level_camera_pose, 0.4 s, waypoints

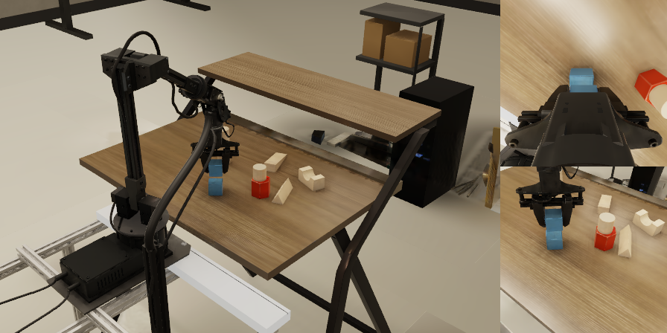R -74 616 1117, 1 100 1, 100 -1 -1, 28. Camera 680, 0 48 88, 100 0 0
R481654529501600501600499499028

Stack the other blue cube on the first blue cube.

R481654530500600500600500499000
